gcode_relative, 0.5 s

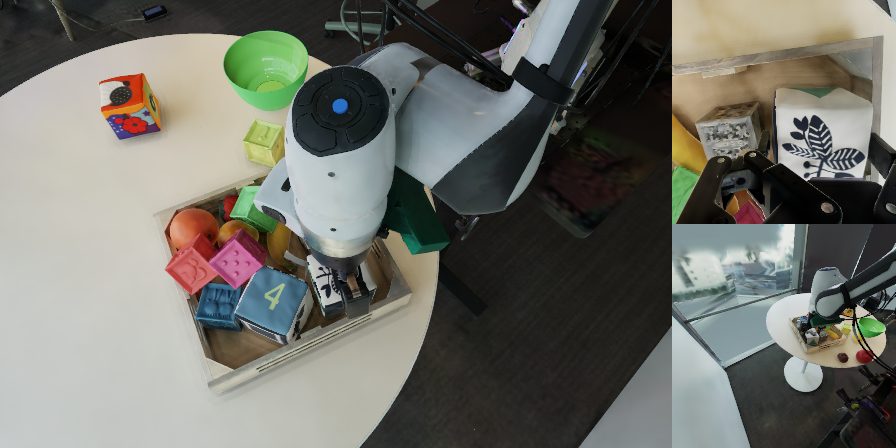R 598 75 68, -3 0 -100, 41 91 -1, 88. Camera 747 234 648, -30 -34 -89, -75 66 0

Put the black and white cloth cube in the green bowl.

G91 G1 X0.4 Y0.1 Z1.0 A0.1 B-0.2 C-0.1 S48.2
